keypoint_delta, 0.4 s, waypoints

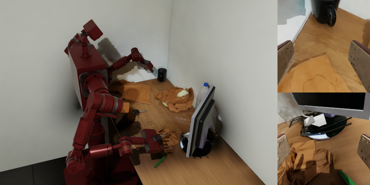R 159 1173 1183, 86 37 35, 24 31 -92, 74. L 91 1141 2006, 44 82 37, 72 -7 -69, 60. Camera 1305, 0 56 83, 100 0 0

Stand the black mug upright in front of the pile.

L605517541510474530547463513
